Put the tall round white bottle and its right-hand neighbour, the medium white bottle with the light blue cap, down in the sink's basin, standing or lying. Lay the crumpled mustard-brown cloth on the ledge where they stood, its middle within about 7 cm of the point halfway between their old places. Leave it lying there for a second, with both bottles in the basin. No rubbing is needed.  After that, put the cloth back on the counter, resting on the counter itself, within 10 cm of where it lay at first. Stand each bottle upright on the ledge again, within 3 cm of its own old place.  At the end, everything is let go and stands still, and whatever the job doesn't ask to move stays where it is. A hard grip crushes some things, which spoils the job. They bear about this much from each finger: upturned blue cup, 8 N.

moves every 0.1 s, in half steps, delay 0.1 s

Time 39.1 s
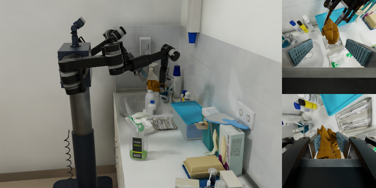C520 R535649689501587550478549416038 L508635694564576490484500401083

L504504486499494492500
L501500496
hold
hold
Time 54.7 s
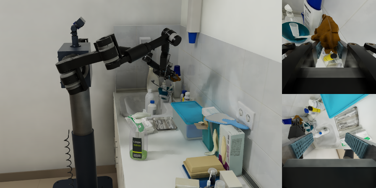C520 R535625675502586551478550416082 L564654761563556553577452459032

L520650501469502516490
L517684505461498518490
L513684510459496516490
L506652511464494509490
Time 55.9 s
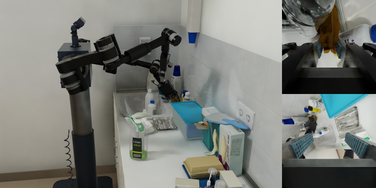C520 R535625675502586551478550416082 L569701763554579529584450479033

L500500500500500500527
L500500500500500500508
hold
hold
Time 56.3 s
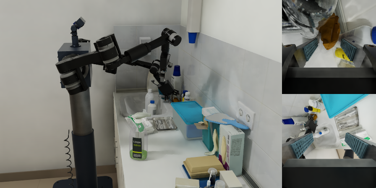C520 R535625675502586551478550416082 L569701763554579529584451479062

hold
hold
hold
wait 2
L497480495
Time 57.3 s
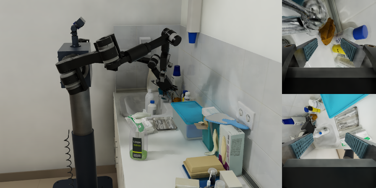C520 R535625675502586551478550416082 L564688760554579529584451479062

L497492504
hold
hold
hold
hold
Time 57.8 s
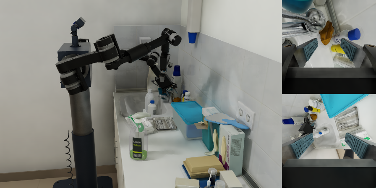C520 R535625675502586551478550416082 L563685760554579529584451479062

hold
hold
hold
hold
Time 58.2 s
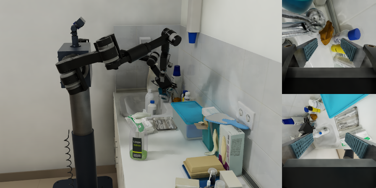C520 R535625675502586551478550416082 L563685760554579529584451479062

hold
hold
hold
hold
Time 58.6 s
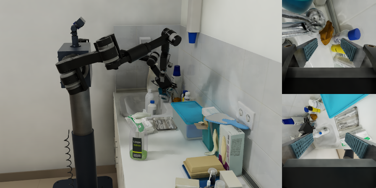C520 R535625675502586551478550416082 L563685760554579529584451479062

hold
hold
hold
hold
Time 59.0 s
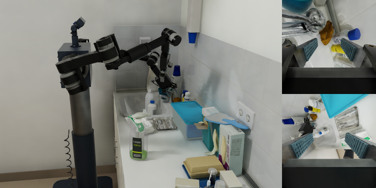C520 R535625675502586551478550416082 L563685760554579529584451479062

hold
hold
L510520501
L527562508
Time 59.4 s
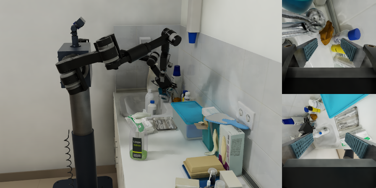C520 R535625675502586551478550416082 L564686760554579529584451479062

L532594515
L519580511
L505536505
L502508500
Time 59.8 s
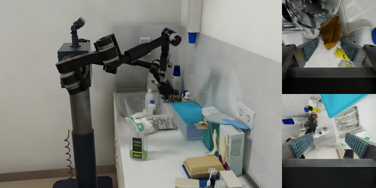C520 R535625675502586551478550416082 L568701763553580529585451480062

L500500500
hold
hold
hold
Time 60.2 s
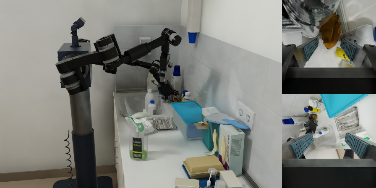C520 R535625675502586551478550416082 L568701763553580529585451480062

hold
L502500502500500500496
L504498503
L505498505
L504500503
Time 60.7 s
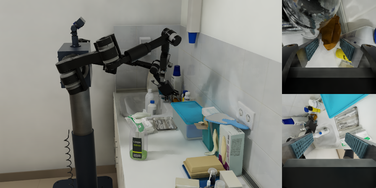C520 R535625675502586551478550416082 L569701764553579529585451480058

L504500503500500500496
L504500503
L503500505
L503500505
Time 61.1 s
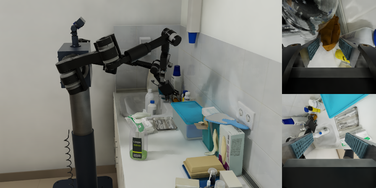C520 R535625675502586551478550416082 L569701765553579529585451480053

hold
L502500502500500500495
L504498503500500500495
L504500503
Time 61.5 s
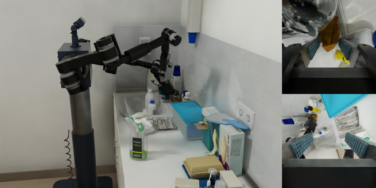C520 R535625675502586551478550416082 L570701765553579529585451480050

L504500503
L504500503500500500495
L504500503500500500495
hold
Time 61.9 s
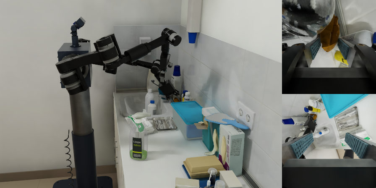C520 R535625675502586551478550416082 L570701766553579529585451480045

L502500500500500500490
L500500500500500500495
L500500500500500500490
L500500500500500500490
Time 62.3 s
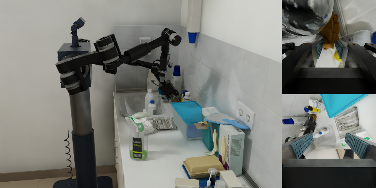C520 R535625675502586551478550416082 L571701765553579529585451479033

L500500500500500500495
L500500500500500500490
L500500500500500500490
L500500500500500500495
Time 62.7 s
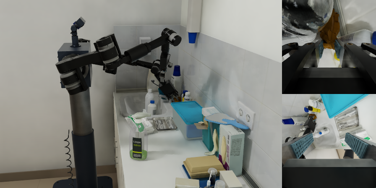C520 R535625675502586551478550416082 L571701766553579529585451480025

L500500500500500500495
L500500500500500500495
L500500500500500500505
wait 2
L499482496504502501500
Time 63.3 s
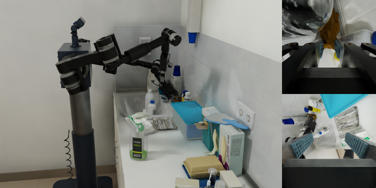C520 R535625675502586551478550416082 L571701766553579529585451480025

L494434487516504498500
L487374480529506494500
L481326479538506488500
L474308486541504482500
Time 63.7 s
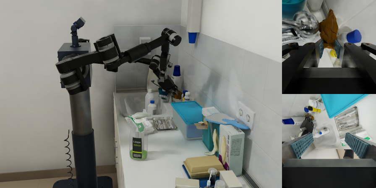C520 R535625675502586551478550416082 L568683762556573539583453469025

L473326492537500481500
L478384497522498485500
L490452499509500493500
L500490500
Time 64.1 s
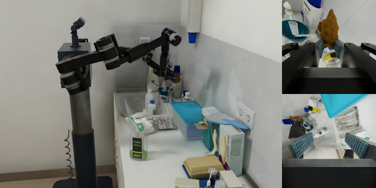C520 R535625675502586551478550416082 L564653760564557553577451459025

hold
hold
hold
L499498492500504502500
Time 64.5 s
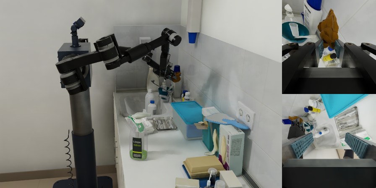C520 R535625675502586551478550416082 L564653761564556553577451459025

L497496469501514506500
L491492440504526511500
L485486413508538515500
L474482391509550518500
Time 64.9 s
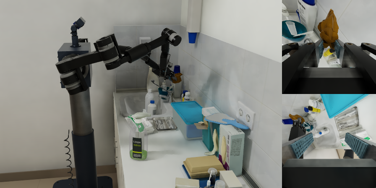C520 R535625675502586551478550416082 L562652752567559545573458447025

L460480377513558520500
L445480370517564519500
L427480368518566517500
L412484373520568515500
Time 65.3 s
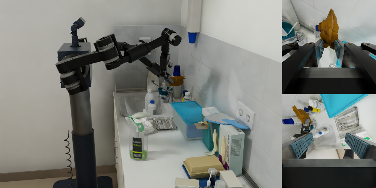C520 R535625675502586551478550416082 L552648725573566520546475415025

L402488384520566513500
L400492400521562511500
L403494417519556507500
L413498436516546504500
